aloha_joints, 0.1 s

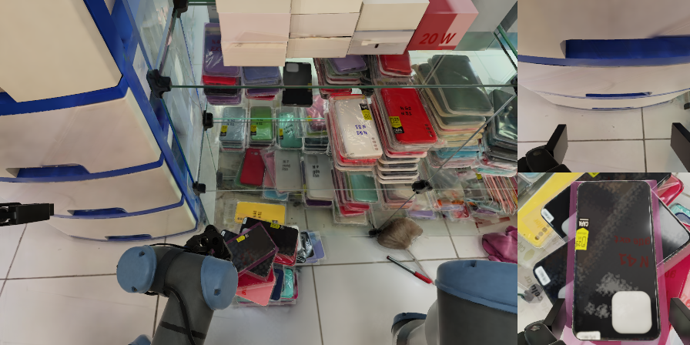R joints -16 -105 -102 -82 70 135, 339 66 139, 24 -38 -89, -85 -53 0, 88. L joints -44 -53 -111 -85 71 39, 368 393 426, 47 0 -88, 3 -100 2, 88. Camera 162 -19 916, 50 -1 -87, -1 -100 0
[-0.775, -0.931, -1.936, -1.491, 1.236, 0.689, 1.00, -0.271, -1.830, -1.786, -1.425, 1.226, 2.356, 1.00]

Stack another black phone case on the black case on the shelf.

[-0.775, -0.931, -1.936, -1.491, 1.236, 0.689, 1.00, -0.278, -1.838, -1.809, -1.395, 1.224, 2.349, 1.00]
